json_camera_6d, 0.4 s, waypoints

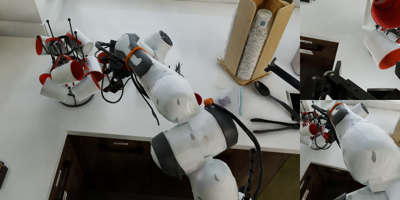R -186 -72 1285, -70 43 57, -6 -83 55, 88. Camera 1245, 0 -60 -80
{"arm": {"position": [-0.186, -0.072, 1.285], "rotation": [-0.708, -0.357, -0.610, -0.057, -0.832, 0.552], "gripper": 0.088}}

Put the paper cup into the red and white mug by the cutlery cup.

{"arm": {"position": [-0.139, -0.072, 1.324], "rotation": [-0.884, 0.133, -0.449, -0.313, -0.880, 0.356], "gripper": 0.088}}
